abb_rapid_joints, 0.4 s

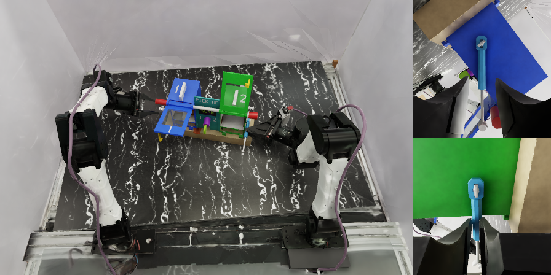R joints 3 122 34 82 -53 84, 365 -127 91, 55 83 -7, -2 -7 -100, 11. L joints 8 122 94 -45 51 -62, 450 218 136, 29 -75 -60, 78 -18 60, 33. Camera -184 18 967, 51 1 -86, -2 -100 -3
T_ROB_R: MoveAbsJ [3.1,122.2,33.9,81.9,-53.2,83.9], vmax, fine, tool0;
T_ROB_R: g_MoveTo 11.4;
T_ROB_L: MoveAbsJ [8.1,122.3,93.8,-45.1,51.3,-62.4], vmax, fine, tool0;
T_ROB_L: g_MoveTo 33.2;

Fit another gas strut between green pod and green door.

T_ROB_R: MoveAbsJ [2.2,125.5,35.2,87.0,-55.5,91.8], vmax, fine, tool0;
T_ROB_R: g_MoveTo 0.0;
T_ROB_L: MoveAbsJ [10.2,119.9,93.6,-51.0,53.8,-60.3], vmax, fine, tool0;
T_ROB_L: g_MoveTo 33.5;
